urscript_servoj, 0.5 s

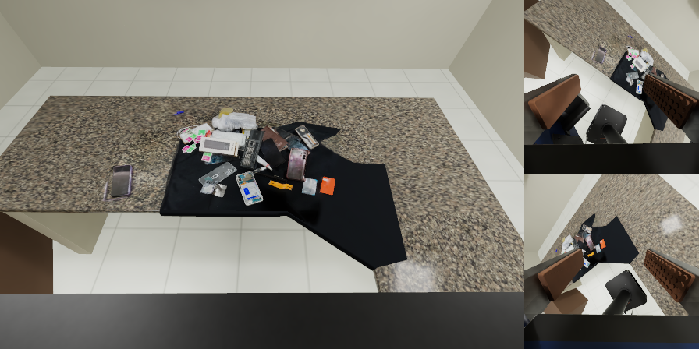R joints 95 -63 -152 -71 -146 -100, 250 -514 619, 54 10 -84, -53 -73 -43, 75. L joints -98 -64 -143 98 -148 136, 252 526 623, 59 -1 -81, 46 -81 35, 75. Torso joints 298. Base. Camera 25 -2 914, 59 0 -81, 0 -100 0
servoj([1.6664, -1.1045, -2.6562, -1.2338, -2.5477, -1.7389]) # right
rq_move(2) # right
servoj([-1.7078, -1.1216, -2.4887, 1.7136, -2.5881, 2.3690]) # left
rq_move(0) # left
set_torso([0.298])
set_base([0.000, 0.000, 0.0000])

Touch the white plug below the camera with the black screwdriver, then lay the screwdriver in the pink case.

set_base([0.023, 0.011, 0.0431])
